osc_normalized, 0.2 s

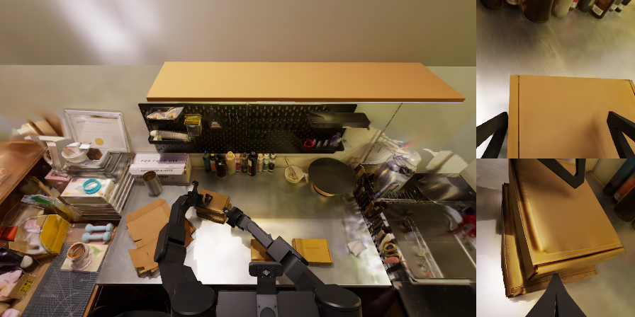R 549 144 72, 63 59 -51, 78 -54 33, 0. L 645 281 96, 60 -49 -63, -37 -87 33, 100. Camera -92 77 1235, 68 0 -73, 0 -100 0

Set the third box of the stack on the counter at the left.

[-0.006, -0.003, 0.057, 0.004, 0.009, -0.009, 1.00, -0.002, 0.001, 0.056, 0.001, 0.000, 0.000, -0.98]
